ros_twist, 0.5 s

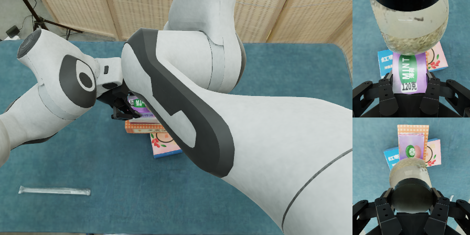R 542 9 271, -2 26 -97, -100 -3 1, 61. L 539 86 169, 1 -50 -87, -100 -4 1, 48. Camera 240 -29 852, 36 0 -93, 2 -100 1

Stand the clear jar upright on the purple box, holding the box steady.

right_twist: {linear: {x: 0.000, y: 0.001, z: -0.011}, angular: {x: -0.01, y: 0.00, z: 0.01}}
right_gripper: {position: 0.085}
left_twist: {linear: {x: 0.000, y: 0.000, z: 0.000}, angular: {x: 0.00, y: 0.00, z: 0.00}}
left_gripper: {position: 0.007}
